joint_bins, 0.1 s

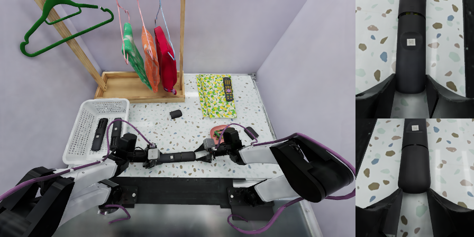R joints 21 98 19 29 -67 -47, 181 -74 22, -10 95 -30, 99 10 -1, 37. L joints -20 76 10 17 53 43, 164 114 19, 9 -89 -45, -99 -11 1, 46. Camera 29 26 703, 47 0 -88, 1 -100 0

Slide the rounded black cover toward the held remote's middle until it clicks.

129 128 127 132 129 131 109 128 128 128 129 126 128 1
